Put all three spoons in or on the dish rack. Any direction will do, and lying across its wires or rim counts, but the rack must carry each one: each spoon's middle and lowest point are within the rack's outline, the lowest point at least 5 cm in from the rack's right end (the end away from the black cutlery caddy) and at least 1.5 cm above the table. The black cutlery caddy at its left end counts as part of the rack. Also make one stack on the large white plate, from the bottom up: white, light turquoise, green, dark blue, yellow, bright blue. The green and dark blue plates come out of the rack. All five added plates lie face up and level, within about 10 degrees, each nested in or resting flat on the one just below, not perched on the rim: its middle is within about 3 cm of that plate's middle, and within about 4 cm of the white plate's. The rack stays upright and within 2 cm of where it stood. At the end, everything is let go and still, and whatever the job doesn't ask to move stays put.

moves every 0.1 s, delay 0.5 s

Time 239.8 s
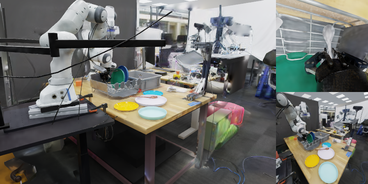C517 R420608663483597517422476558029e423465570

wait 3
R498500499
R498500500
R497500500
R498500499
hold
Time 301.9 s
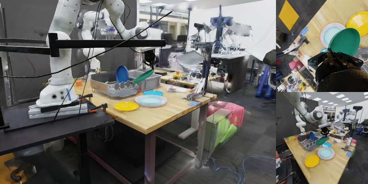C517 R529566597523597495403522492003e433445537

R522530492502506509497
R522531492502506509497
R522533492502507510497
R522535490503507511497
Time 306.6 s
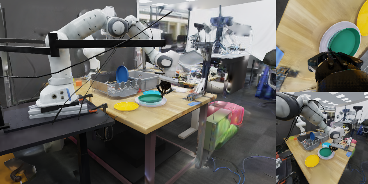C517 R544615581477597504405477519003e466489535

R501500501503499501497
R501500501503499501497
R500500501502499501514
R500500501502499501514
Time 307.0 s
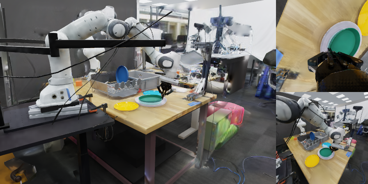C517 R544616581475597504405475519003e466492536

R500500501501500500513
hold
R499501502
R499501502
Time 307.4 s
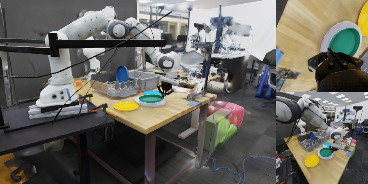C517 R545616581475597505405474518004e467492535

hold
hold
hold
hold
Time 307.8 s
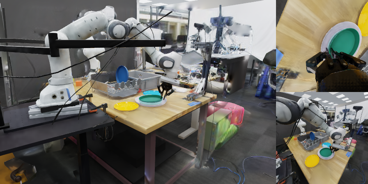C517 R545616581474596506405474517017e467492534

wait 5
R502487499
R505474498
R501453503499499497500
R496436507499497495500
R479430517497493491500
R462432525495490486500
R449438530493488483500
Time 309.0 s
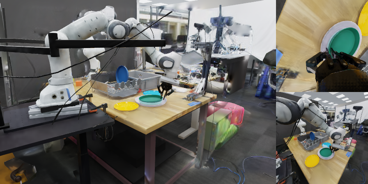C517 R545615582475597506405474517017e466490535

R441443529492487481500
R439445525492487480506
R442446520492487479506
R445445517492487479506
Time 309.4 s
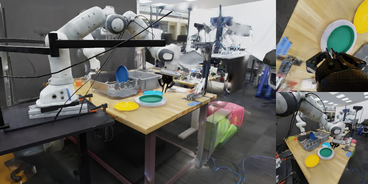C517 R546599589483598507402483513017e461479536

R448445518492487478500
R448446520493487478500
R449448523494487477500
R453456521495488479500
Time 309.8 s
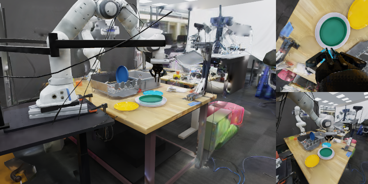C517 R532584604502600501400502500023e448460541

R459464518495489481500
R464469516496490483500
R478478507497493488500
R479481509497494488506
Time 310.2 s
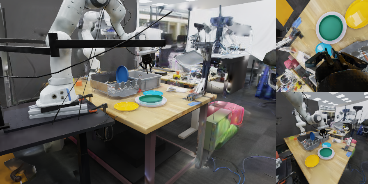C517 R519571613521598498403521488024e434448542

R479481512497493486506
R474480518496492484500
R469481522498490484500
R467481523499490483500
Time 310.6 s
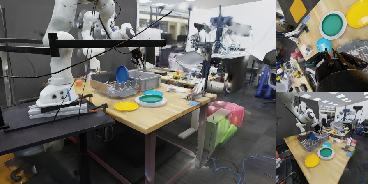C517 R505561623540592498411538475024e421441543

R471482519499491484500
R472485519503491485500
R473486520507490485500
R478488516508491487500
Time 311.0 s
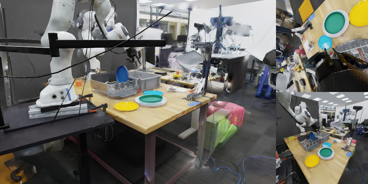C517 R498558629549587500417547468030e417440543

R476491518510490488505
R474493521511489489505
R476494520511490490500
R473496522511489490500
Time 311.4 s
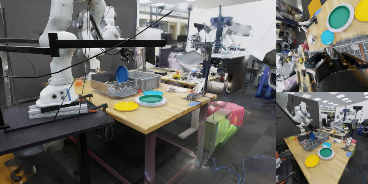C517 R487555639560579508428558462030e412439544

R472499525512488489500
R474500525511489490500
R473505527512489490500
R474506529512490489500
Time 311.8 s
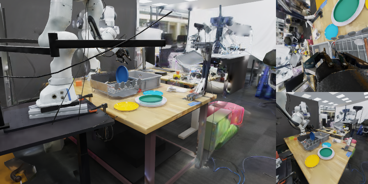C517 R477555647567570524440570462035e409439545

R476507529511490489500
R483503523508493491500
R487502521508494492500
R490499520508494492500
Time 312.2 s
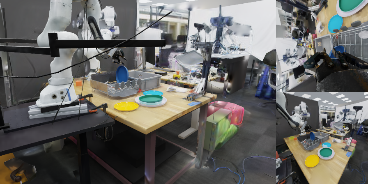C517 R467557654569561539450579464035e407439547

R491499520508494492500
R492499519507494493500
R493498517506495493500
R494497516506496494500
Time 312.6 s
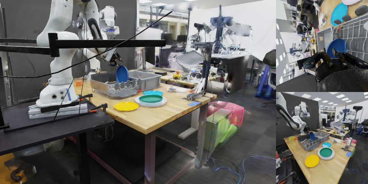C517 R460561660569553549458585467035e406441551

R495496516505496494500
R495496516505496494500
R495496516505496494500
R496495515505496495500
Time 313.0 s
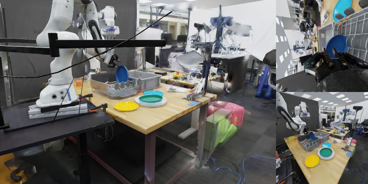C517 R456562663569548554463588469035e405443554

R498494514505496496500
R500493512504497496500
R502492511504498496500
R502492511504498497500
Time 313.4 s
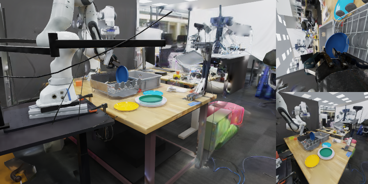C517 R454563664569545556466589470035e405444556

R501492511504498497500
R501494509503498498500
R501497506
R501499503
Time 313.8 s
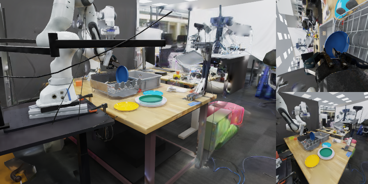C517 R453564665569544558467590471035e405444557

hold
hold
hold
hold
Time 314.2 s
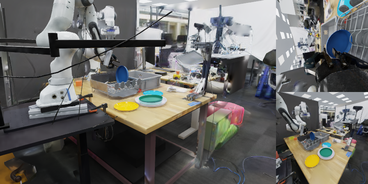C517 R453562668569540561470592474035e405445557

hold
hold
hold
hold
hold
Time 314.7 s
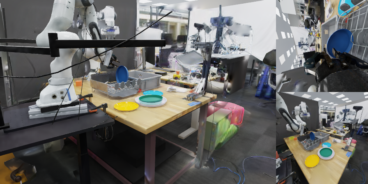C517 R453562668569540561470592474035e405445557

R509505507499499499500
R518511514
R522514517
R522516518
R517515516
R512512515
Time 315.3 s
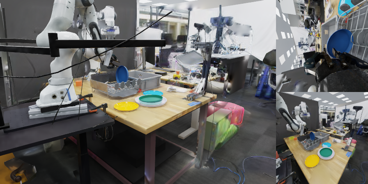C517 R454562668569540561470592474035e406446558

R508509512
R505507509
R503505506
R502504504
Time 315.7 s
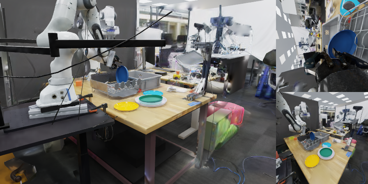C517 R460565672569538561472592474035e408449561

R502503503
R501503502
R501503502
R500503501
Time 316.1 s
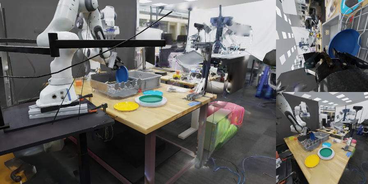C517 R462567675570538561472593475035e410451563

R500503501498498501465
R501502501499498501465
R501501500499499500468
R501501500499500500478
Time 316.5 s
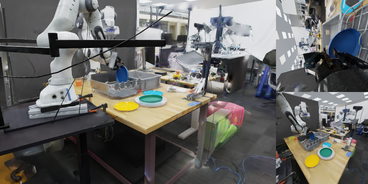C517 R462567675569538561471593475035e410452564

R499501500500500500488
R498502499
R499502499
R499502499
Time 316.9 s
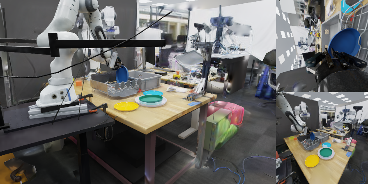C517 R462567675568539562471592473012e410452564

R499502499
R499502499
R499502499
R499502499
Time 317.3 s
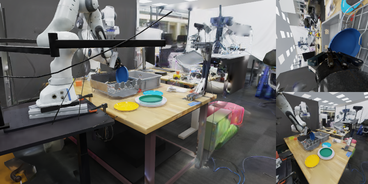C517 R462567676568539562471592473003e410452564

R499502499
R500502499
R500502499
R500502499
R502485500
R504468502
R507450502
R510432502
R515417498
R513431496
R514429491
R509450490
R505465490
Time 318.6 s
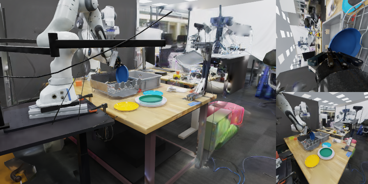C517 R463562677568539562472592473002e409449561

R502478491
R500485492
R500488493
R500490496
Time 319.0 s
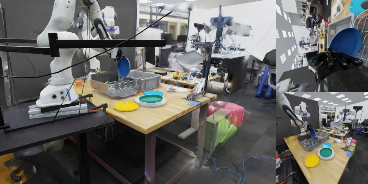C517 R467545678568539562472592473002e408444555

R500494498
R499497500
hold
R499502501
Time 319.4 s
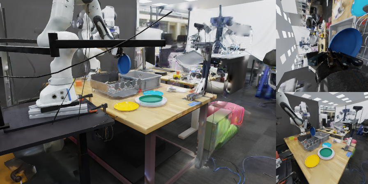C517 R468541676568539562471592473002e408442551

R500502501
R501501501
R501501502
R501501502
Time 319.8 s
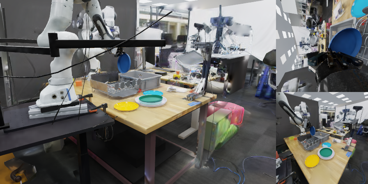C517 R468539675568539562471592473002e407440550

R501501502
R501501502
R501501502
R501501502
R501501502
R501501502
R501501502
R501500502
R501500502
R501499502
R501499502
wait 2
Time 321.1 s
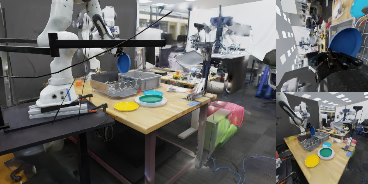C517 R467539675568540562471592473002e407440550

hold
hold
hold
R512496491499504503498
R524492483499509506498
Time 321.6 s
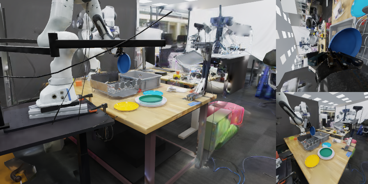C517 R468539675568540562471592473002e408441550

R534489475498512508498
R526489479498509507498
R525487477499509508498
R526487474499510509498
R529486471499512511498
R532486468498512511498
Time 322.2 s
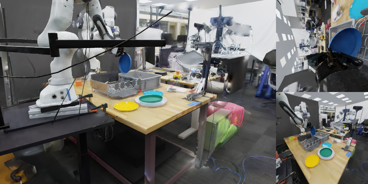C517 R474538673572542556466591476002e408441549

R533487466499513512498
R530489468499512511498
R529492467499513511498
R528494467499513512498
